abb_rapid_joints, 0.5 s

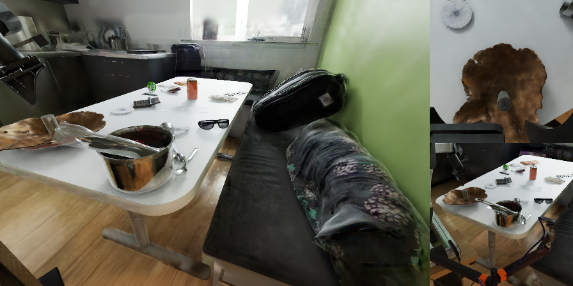R joints 42 112 102 -64 18 43, 321 255 150, 40 -6 -91, -7 -100 3, 72. Camera 279 -505 315, 67 55 -50, 65 -76 4
MoveAbsJ [41.7,112.4,102.0,-63.6,17.8,43.1], vmax, fine, tool0;
g_MoveTo 72.2;

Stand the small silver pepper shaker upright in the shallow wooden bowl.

MoveAbsJ [41.6,110.9,103.1,-65.4,17.8,43.2], vmax, fine, tool0;
g_MoveTo 73.6;
